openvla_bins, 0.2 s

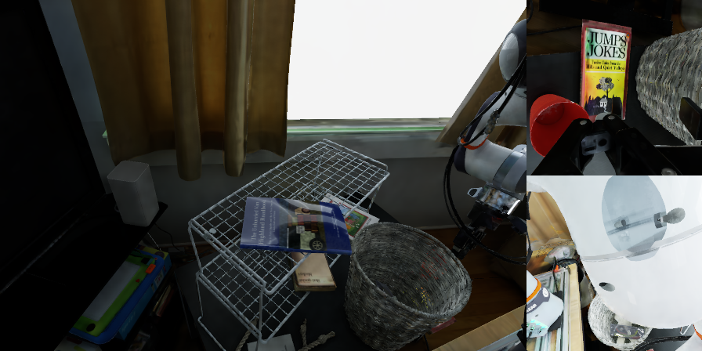R 569 237 833, -42 87 25, -76 -19 -62, 59. Camera 871, 5 -79 -61

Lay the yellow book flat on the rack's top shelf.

135 158 141 117 124 146 172
